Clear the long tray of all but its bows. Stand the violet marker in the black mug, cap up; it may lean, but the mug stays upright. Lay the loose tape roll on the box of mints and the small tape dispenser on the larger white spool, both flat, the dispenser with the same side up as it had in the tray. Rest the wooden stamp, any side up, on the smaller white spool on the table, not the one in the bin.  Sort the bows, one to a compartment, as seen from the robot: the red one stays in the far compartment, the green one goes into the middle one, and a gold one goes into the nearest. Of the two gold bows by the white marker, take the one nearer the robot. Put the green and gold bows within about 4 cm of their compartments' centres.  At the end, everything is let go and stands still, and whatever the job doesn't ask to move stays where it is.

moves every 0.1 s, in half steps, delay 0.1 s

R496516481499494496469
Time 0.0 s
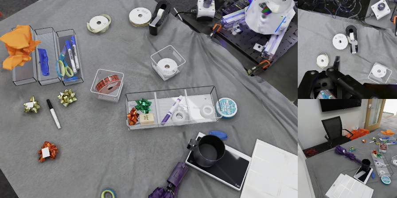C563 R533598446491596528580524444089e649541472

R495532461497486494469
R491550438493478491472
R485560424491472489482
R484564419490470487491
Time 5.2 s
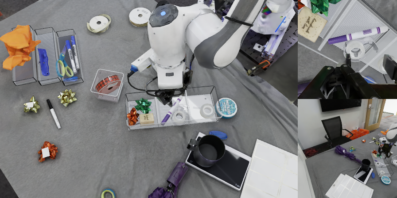C563 R524690352517598487575496566058e585548411

R490512485492492501500
R488506486492496501500
R487500488494498503500
R487498488494498503500
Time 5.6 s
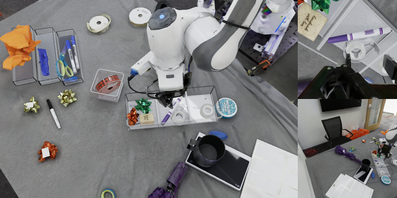C563 R524692351517598486572497569058e584549410

R489496489494498503500
R489496489494498501500
R491498493
R493498495
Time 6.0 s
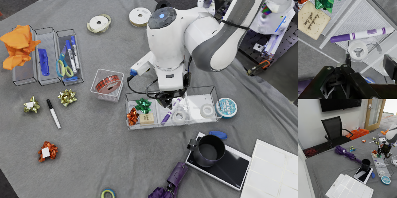C563 R523692350517597485572498569058e584549410

R496500498
hold
hold
hold
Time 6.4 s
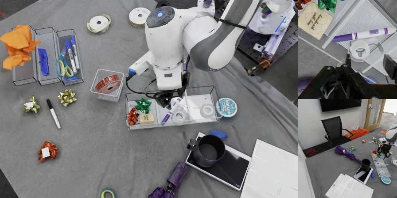C563 R522692350517597484572499570058e583549410

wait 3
R501520488502502500500
R503540476502504500500
R505554472
R505562472
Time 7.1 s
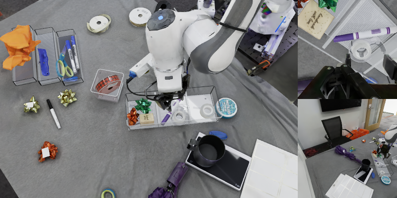C563 R523694349517597484572499569058e582551409

R506556481
R504548486
R503532492
R501522494
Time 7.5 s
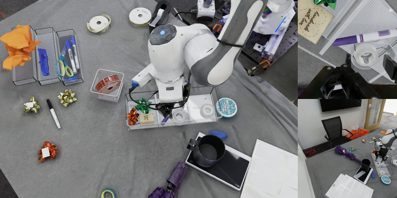C563 R524703346517597484573499569058e579555404

R500514496
R502512496
R502512496
R504512497
